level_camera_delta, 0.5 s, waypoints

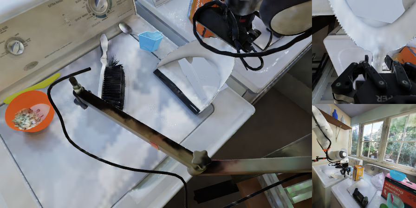R 242 467 463, 22 96 19, -65 0 76, 44. Camera 533, 0 89 46, 100 0 0

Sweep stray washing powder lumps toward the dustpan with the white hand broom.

R445425475494484505514
